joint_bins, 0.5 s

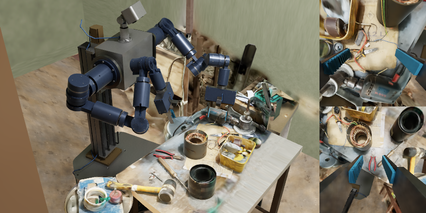R joints 165 -104 42 106 57 -136 -105, 434 -162 251, 33 9 -94, 27 -96 0, 37. L joints -142 -96 138 -78 -45 97 21, 569 115 131, 6 -34 -94, -98 -19 1, 92. Torso joints 516. Base. Head 5 58. Camera 1056 -1446 1295, -39 73 -56, 88 47 0

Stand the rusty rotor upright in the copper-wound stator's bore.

128 128 128 128 128 128 128 98 128 128 128 128 128 128 128 254 128 147 127 129 128 128
